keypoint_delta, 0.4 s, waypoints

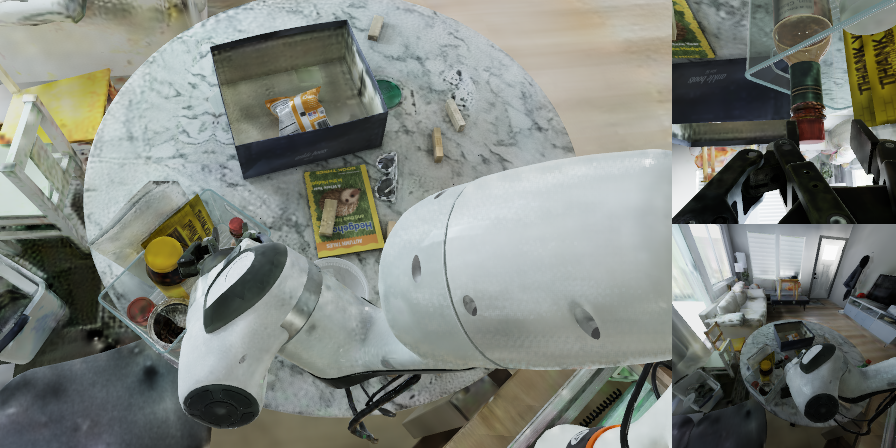R -144 665 318, -15 59 79, -98 -1 -18, 42. Camera 848, 2 89 45, 100 -3 0

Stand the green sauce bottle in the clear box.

R664417501512544459513564431
